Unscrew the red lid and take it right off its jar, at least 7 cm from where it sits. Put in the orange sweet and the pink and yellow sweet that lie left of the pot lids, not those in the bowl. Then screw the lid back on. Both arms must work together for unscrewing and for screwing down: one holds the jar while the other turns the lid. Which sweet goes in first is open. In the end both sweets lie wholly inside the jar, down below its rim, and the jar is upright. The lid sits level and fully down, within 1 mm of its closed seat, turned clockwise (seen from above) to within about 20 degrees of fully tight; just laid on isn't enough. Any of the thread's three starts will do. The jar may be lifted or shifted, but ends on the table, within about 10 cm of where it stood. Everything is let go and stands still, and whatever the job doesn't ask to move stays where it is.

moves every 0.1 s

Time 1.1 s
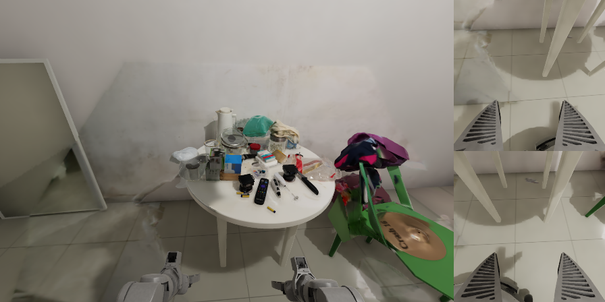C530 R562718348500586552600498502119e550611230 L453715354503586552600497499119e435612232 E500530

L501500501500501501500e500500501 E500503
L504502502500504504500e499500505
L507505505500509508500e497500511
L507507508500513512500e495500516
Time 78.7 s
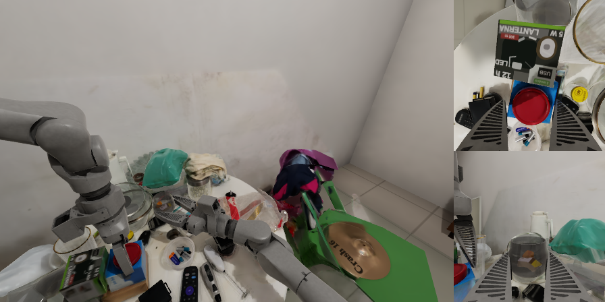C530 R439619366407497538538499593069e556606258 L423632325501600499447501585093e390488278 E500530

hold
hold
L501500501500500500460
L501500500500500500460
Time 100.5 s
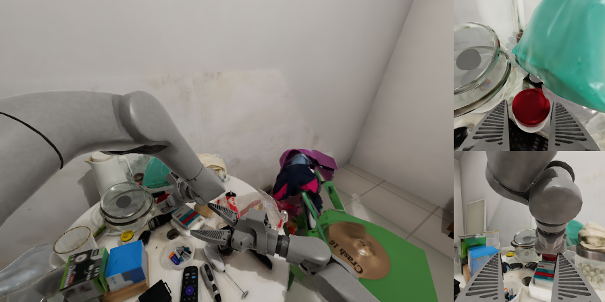C530 R474619352407497538538499593104e580605240 L427645397436564542555501583086e467521316 E500530

L504496498
L506492496
L509491494
L510490494
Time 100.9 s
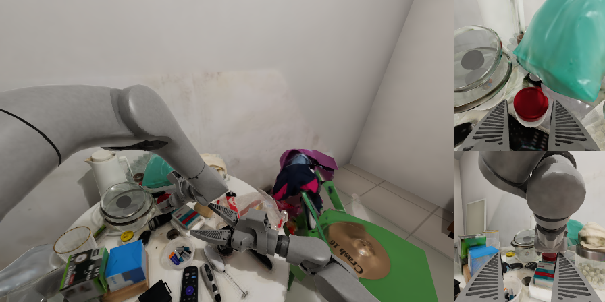C530 R474619352407497538538499593104e580605240 L430643395436564542556500583086e468519316 E500530

L510489494
L505493496
L505493496
L508491494
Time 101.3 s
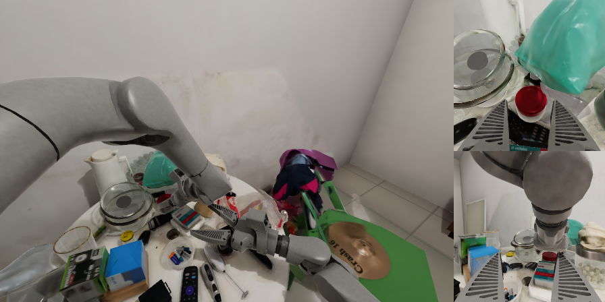C530 R474619352407497538538499593104e580605240 L433640393436564542556500583086e469516315 E500530

L510489494
L509489494
L505493496
L502497498
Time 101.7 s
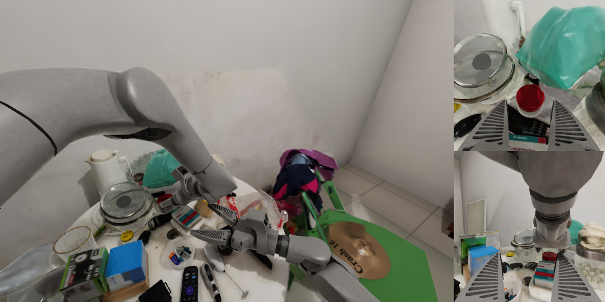C530 R474619352407497538538499593104e580605240 L435637391436564542556500583086e470513314 E500530

hold
hold
hold
hold
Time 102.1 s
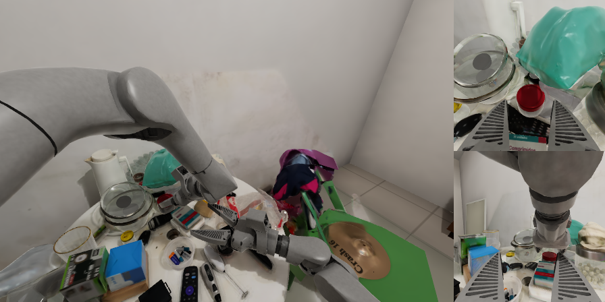C530 R474619352407497538538499593104e580605240 L435637391436564542556500583086e470513314 E500530

hold
hold
hold
hold
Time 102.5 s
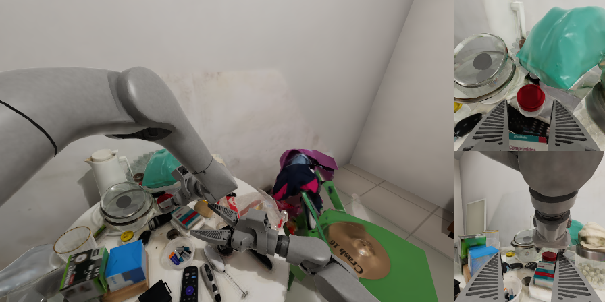C530 R474619352407497538538499593104e580605240 L436637391436564542555500583086e470513314 E500530

hold
hold
hold
hold
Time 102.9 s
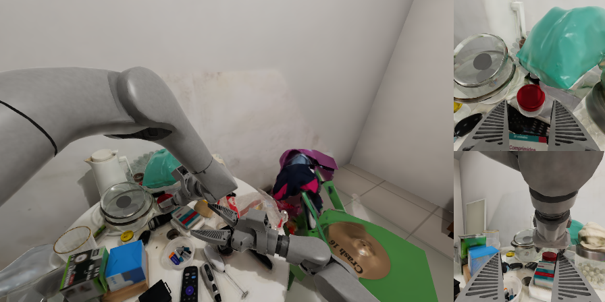C530 R474619352407497538538499593104e580605240 L436637391436564542555500583086e470513314 E500530

done
